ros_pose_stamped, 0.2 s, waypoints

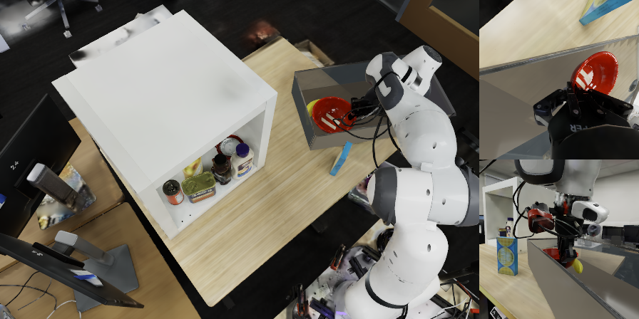R 453 -403 59, 25 28 -93, 60 71 37, 7. Camera 189 366 1078, 34 -30 -89, -64 -76 1
pose: {position: {x: 0.4529, y: -0.4026, z: 0.0590}, orientation: {x: 0.336, y: 0.923, z: 0.176, w: 0.071}}
gripper: {position: 0.0075}

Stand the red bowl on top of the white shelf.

pose: {position: {x: 0.4541, y: -0.4167, z: 0.1290}, orientation: {x: 0.381, y: 0.906, z: 0.171, w: 0.070}}
gripper: {position: 0.0000}
